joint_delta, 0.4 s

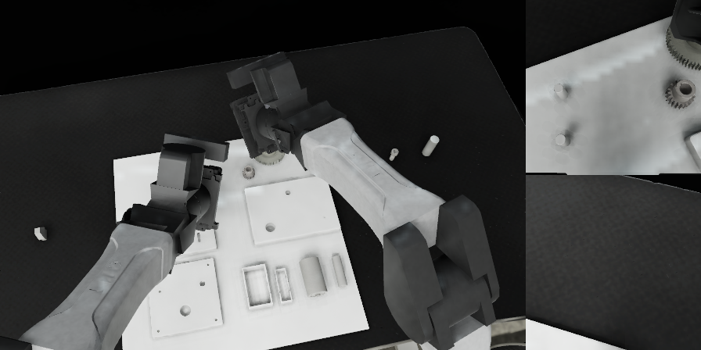R joints 15 137 114 -25 0 0, 574 -100 44, 65 17 -74, 25 -97 0, 49. L joints -25 123 86 -13 0 0, 470 31 24, 58 -27 -77, -43 -90 0, 11. Camera 145 -1 763, 44 -10 -89, -22 -98 0

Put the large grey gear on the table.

R499500482494503502499 L500500500500500500489
